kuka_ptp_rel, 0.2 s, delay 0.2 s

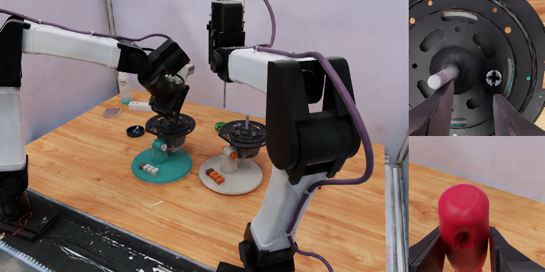R joints 35 78 67 7 20 -1, 403 -98 354, 97 25 -6, 25 -97 2, 28. L joints -46 101 83 -36 -27 -24, 352 41 163, 69 -5 -73, -17 -98 -9, 28. Camera -369 -308 585, 81 28 -52, 33 -94 1

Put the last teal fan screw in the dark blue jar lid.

R: PTP_REL {A1 -0.04, A2 0.01, A3 0.00, A4 0.01, A5 -0.03, A6 -0.13}
R: GRIP(0.0)
L: PTP_REL {A1 -0.22, A2 0.19, A3 0.19, A4 -0.10, A5 -0.25, A6 -0.02}
L: GRIP(27.0)
